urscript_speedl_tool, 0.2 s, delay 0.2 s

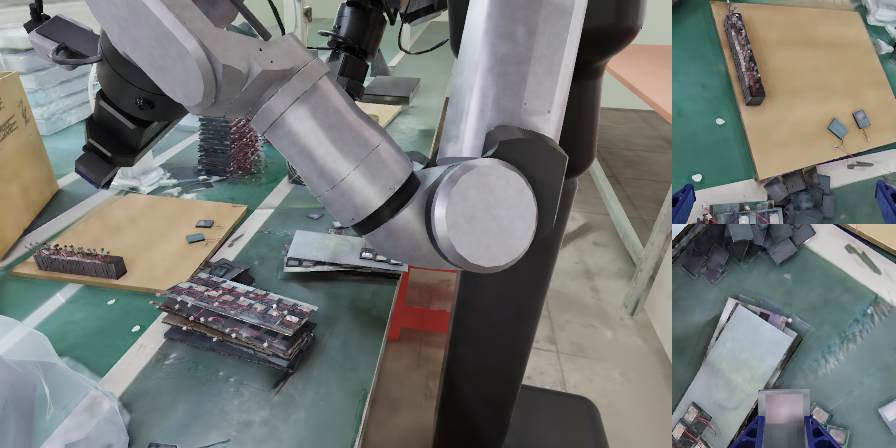R -25 271 784, -37 84 -41, -42 24 87, 22. L -240 194 512, -51 64 57, 44 -37 82, 93. Camera 461, 0 49 87, 100 0 0

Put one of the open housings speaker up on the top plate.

speedl(in_tool([0.114, -0.069, -0.052, 0.37, 0.23, -0.19]), a=5) # right
rq_move(229) # right
speedl(in_tool([-0.015, 0.058, -0.014, -0.40, -0.21, -0.27]), a=5) # left
rq_move(36) # left
